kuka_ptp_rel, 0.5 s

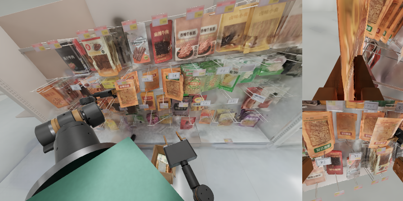R joints 111 -126 43 59 76 -9 -92, 378 271 800, 45 89 5, -89 45 -1, 72. L joints -95 -27 101 -13 4 -125 101, 361 806 921, 65 -75 11, 73 58 -36, 4. Base. Head 49 43. Camera 126 40 1356, 45 64 -62, 73 -66 -16

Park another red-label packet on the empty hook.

L: PTP_REL {A1 17.03, A2 0.19, A3 -25.42, A4 -18.72, A5 5.18, A6 19.46, A7 -4.22}
L: GRIP(2.0)
SET_base({forward 0.0, left 0.0, turn_left -0.05})
